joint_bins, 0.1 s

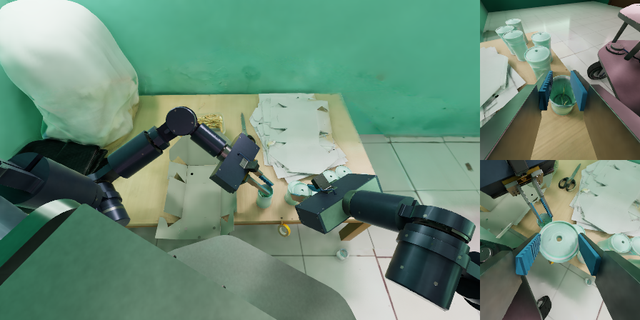R joints 149 -92 14 100 39 -75 -147, 460 17 172, 33 54 -77, 86 -52 0, 46. L joints -102 -83 119 -101 -59 75 56, 472 114 96, 3 -84 -54, -100 -3 0, 24. Torso joints 113. Base. Head 28 55. Camera 145 37 700, 51 26 -82, 46 -89 0

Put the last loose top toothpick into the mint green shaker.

128 128 128 128 128 128 128 8 128 128 127 127 126 128 128 178 128 128 128 128 128 128
